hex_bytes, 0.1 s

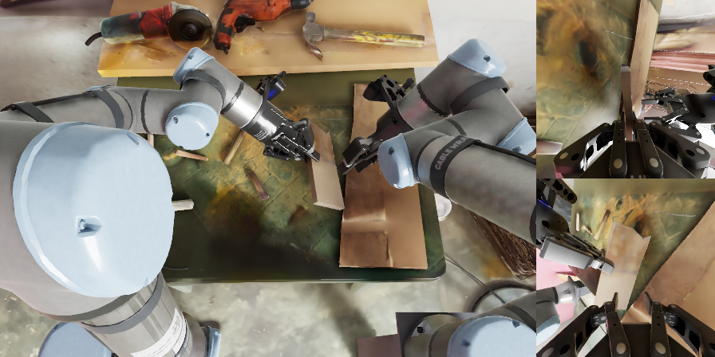R 141 744 347, -54 82 -21, 75 58 32, 53. L 60 746 374, 73 62 -29, 66 -75 5, 17. Camera 839, -4 92 40, 100 4 0

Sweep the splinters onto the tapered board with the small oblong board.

84081C8147897BC73E6767E47CE7D48108107DFFFF
